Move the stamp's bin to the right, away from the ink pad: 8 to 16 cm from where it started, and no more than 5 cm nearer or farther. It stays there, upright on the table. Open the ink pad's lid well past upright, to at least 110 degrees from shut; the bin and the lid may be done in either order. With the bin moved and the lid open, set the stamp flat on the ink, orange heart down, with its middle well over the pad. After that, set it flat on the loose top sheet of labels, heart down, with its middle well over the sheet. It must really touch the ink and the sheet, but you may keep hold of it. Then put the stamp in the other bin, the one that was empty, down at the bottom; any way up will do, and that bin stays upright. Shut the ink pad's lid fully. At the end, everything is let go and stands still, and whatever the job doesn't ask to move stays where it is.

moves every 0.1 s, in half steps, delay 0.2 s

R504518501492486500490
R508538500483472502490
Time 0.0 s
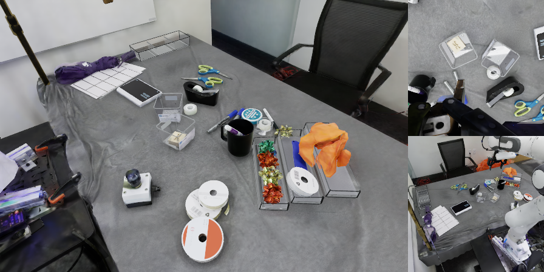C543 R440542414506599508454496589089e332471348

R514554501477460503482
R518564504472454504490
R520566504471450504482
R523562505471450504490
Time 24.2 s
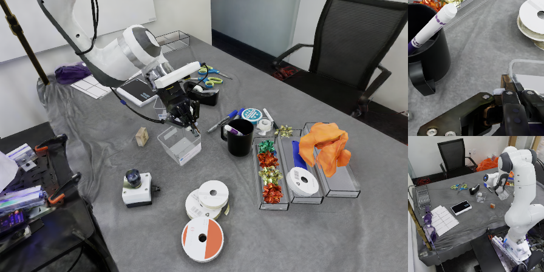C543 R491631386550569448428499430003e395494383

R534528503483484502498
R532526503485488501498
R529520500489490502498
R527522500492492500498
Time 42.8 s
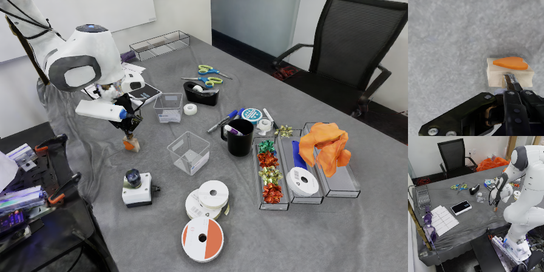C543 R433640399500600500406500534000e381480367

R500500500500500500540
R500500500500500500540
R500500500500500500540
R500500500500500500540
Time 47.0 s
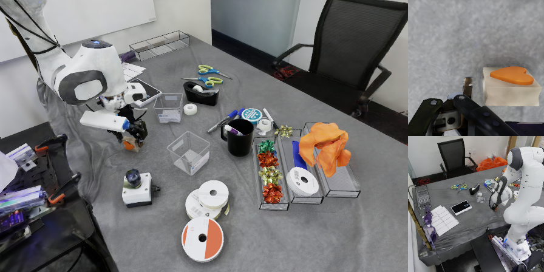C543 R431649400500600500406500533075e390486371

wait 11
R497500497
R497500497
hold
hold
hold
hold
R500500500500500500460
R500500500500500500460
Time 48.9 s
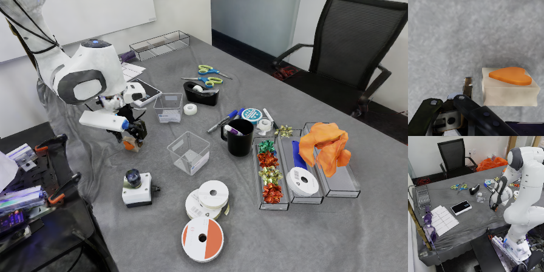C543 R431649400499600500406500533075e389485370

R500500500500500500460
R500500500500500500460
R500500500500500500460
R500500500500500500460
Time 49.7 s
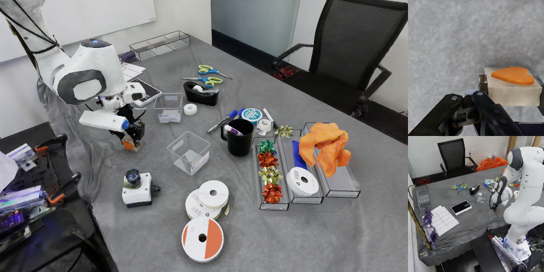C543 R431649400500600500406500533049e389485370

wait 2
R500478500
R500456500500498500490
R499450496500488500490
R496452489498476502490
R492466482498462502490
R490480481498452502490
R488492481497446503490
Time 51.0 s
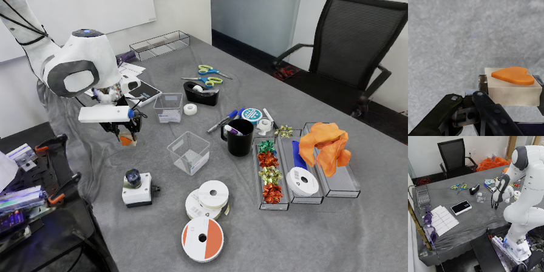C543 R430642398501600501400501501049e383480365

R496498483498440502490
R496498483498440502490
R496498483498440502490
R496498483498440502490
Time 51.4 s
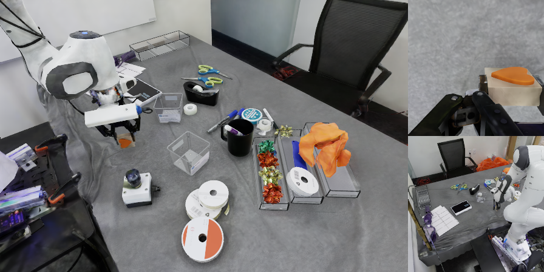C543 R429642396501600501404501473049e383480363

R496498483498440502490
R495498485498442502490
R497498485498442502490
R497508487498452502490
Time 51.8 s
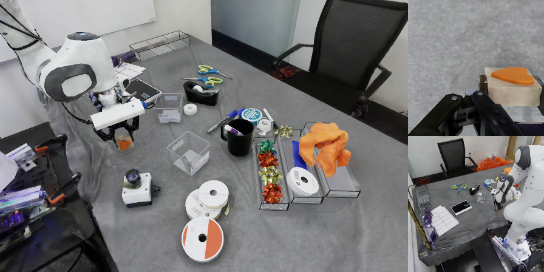C543 R428643395500600501415501448049e383480361

R499518487498462502490
R500526492498474502490
R501532494500484502490
R503536503502490502490
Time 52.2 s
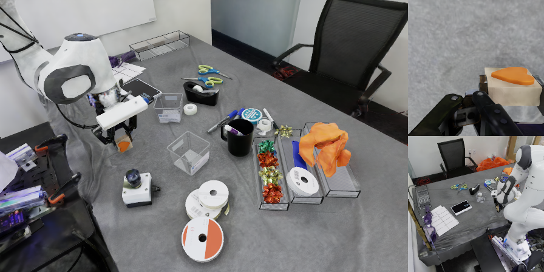C543 R427643392501600499426500433049e384481360

R508532510502494500490
R511532515
R513530515
R513530515
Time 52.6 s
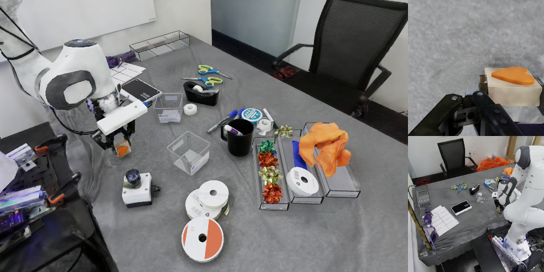C543 R426646391500600499429500430049e387482361

R512530513
R512526513
R512520511e529520500
R512516511e523516497
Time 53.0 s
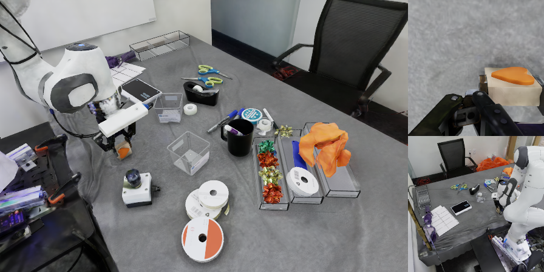C543 R426648391500600499429500430049e389484362

R514514511
R512514509
R513512507
R509512506
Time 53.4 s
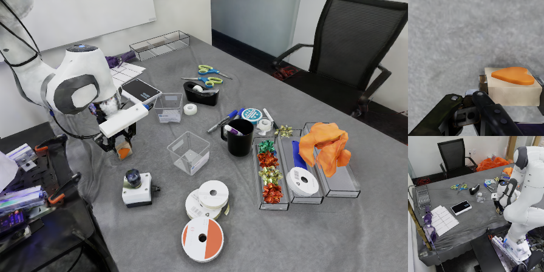C543 R426649392501600499429500429049e390484362

R505510505
R503510505
R501510506
R501510506
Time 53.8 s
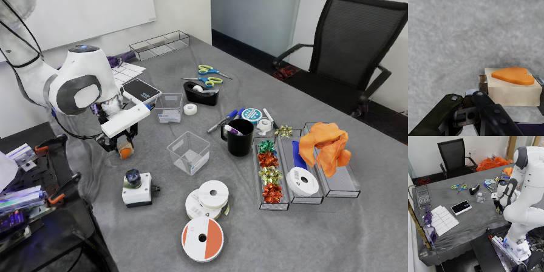C543 R428649392501600499429500429049e390485362

R501510504502498502540
R501510504502498502540
R501510504502498502540
R501508504502498502533
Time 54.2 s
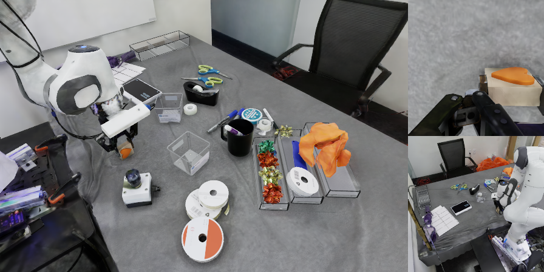C543 R428650392501600499429500430056e391485362

R502504502500498502524
R500498500500498500515
R500496498500498500505
R499496496
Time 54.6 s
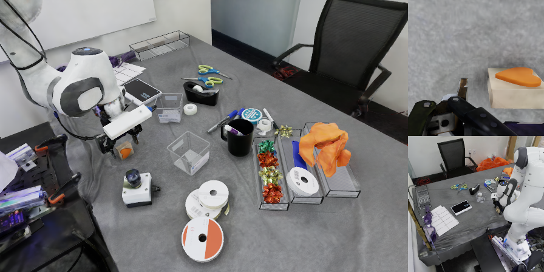C543 R428651393500600500429500430086e393486361

R499496496
R499496496
R498496498
R498496500
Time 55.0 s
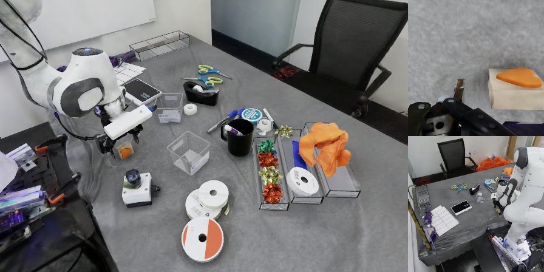C543 R428651393500600500430500429089e393487361

R498496500
R498496500
R498468498
R497440495
R496414491
R494400482
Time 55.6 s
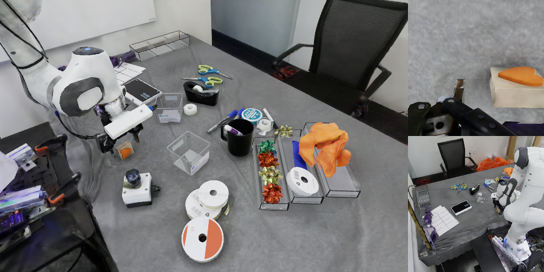C543 R428649394499600502429501429089e390484360

R490404490492498498500
R488414499490498500500
R487446530489498502500
R489472557489498504500
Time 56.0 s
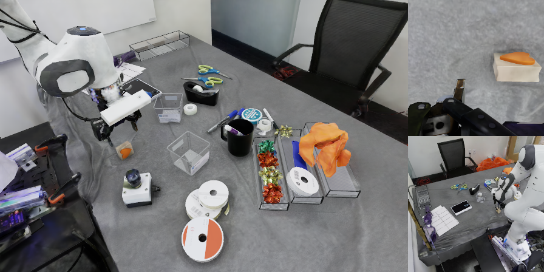C543 R429636395498600502429500430089e378478358

R493494576489498504500
R498506594490502506500
R503512605492504508500
R506516610494504509500
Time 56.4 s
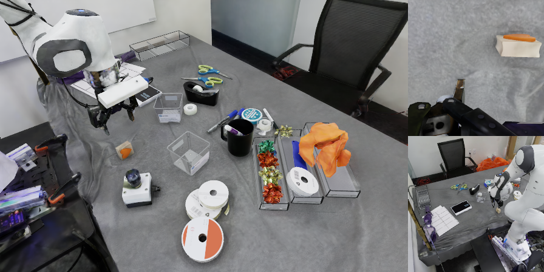C543 R426632402498600497431496428089e372475362

R509518580494506507500
R509520580494506509500
R509522582494506509500
R509522596492504508500
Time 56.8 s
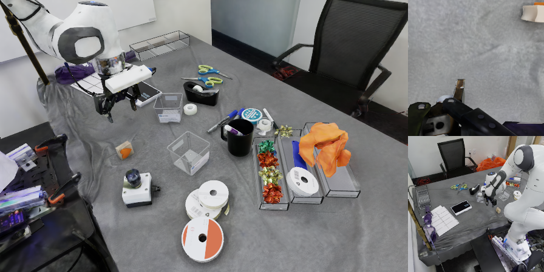C543 R426632415495600494432492427089e378478365

R510522576492504507500
R509522580492504507500
R510524584492506507500
R510526594490506506500
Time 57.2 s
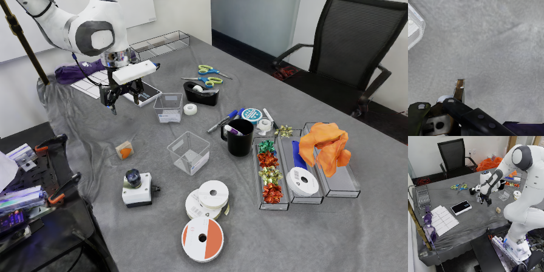C543 R425633428491599492432488427089e385482368

R510524574491504504500
R511526578491504504500
R513526583491504504500
R512528595489504506500
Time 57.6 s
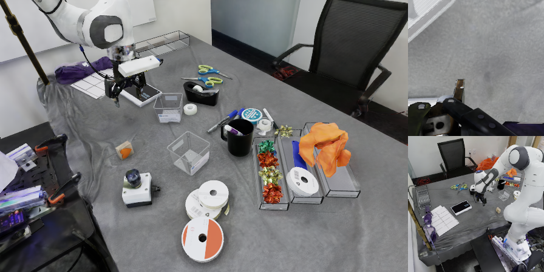C543 R425634439488599489433484428089e391487372

R512526574491504504500
R511528578489506504500
R513530581489506504500
R512530593487506503500
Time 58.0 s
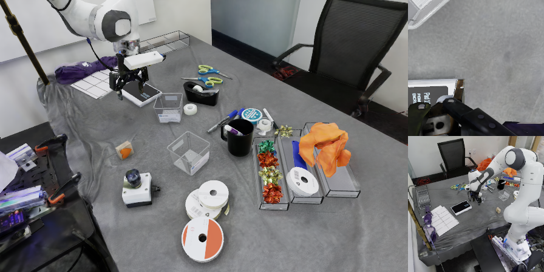C543 R424635450485598487434480428089e396493378

R512530574489504502500
R511532578489504502500
R513532581487504503500
R514532593487506503500
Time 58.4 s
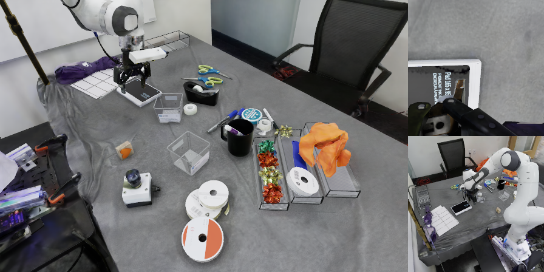C543 R424636461482597484435476428089e400499384

R514530575489506502500
R511534578489506502500
R511534582487506503500
R510534592487506503500
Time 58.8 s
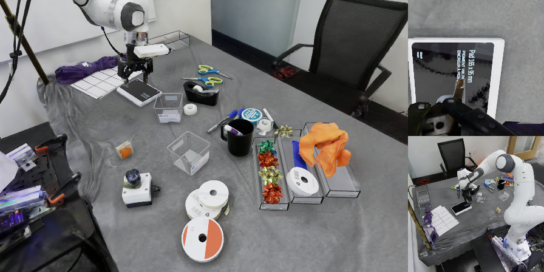C543 R424637472479596482436473428089e402507391

R510532576487506501500
R506536573487506501500
R508536565487506501500
R509536563489508502500
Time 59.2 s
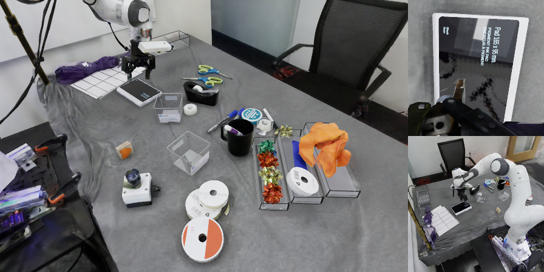C543 R424638483477595479437469429089e403515399

R508534557489508502500
R508532549490506500500
R507530534492506500500
R507534524492506498500
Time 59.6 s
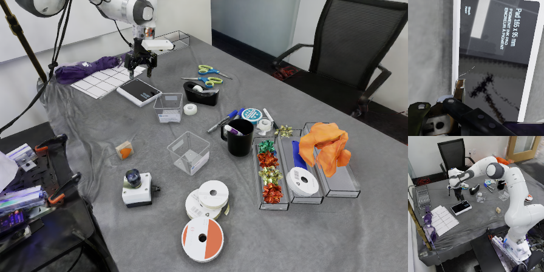C543 R424639491475594477438466430089e403522405

R507538516492506498500
R506540510492506498500
R504540509493504496500
R503540507493504496500
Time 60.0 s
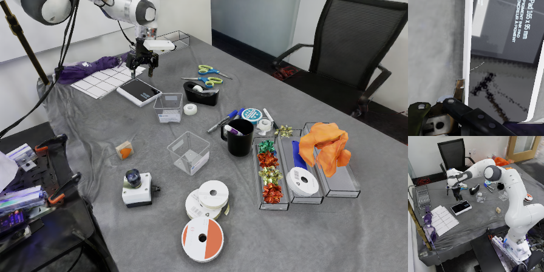C543 R425641493474594476437465430089e402527408

R503538507493504496500
R505534505493502496500
R505528505493502494500
R505524503493502494500
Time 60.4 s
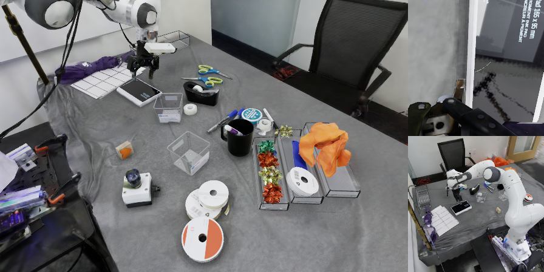C543 R424644494473593476437465431089e402529409

R505520503493502494500
R506520501493502494500
R506520501493502494500
R504520501495502497500
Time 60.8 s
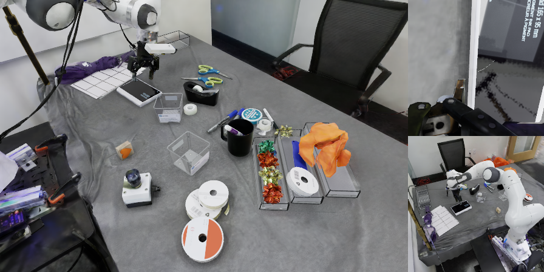C543 R424645494474593476437465431089e402530410

R502514502
R502508500
hold
R502498498
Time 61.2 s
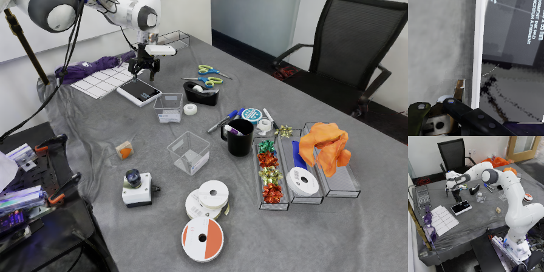C543 R425647495475593474436464432089e401532411

R502496498
hold
hold
hold
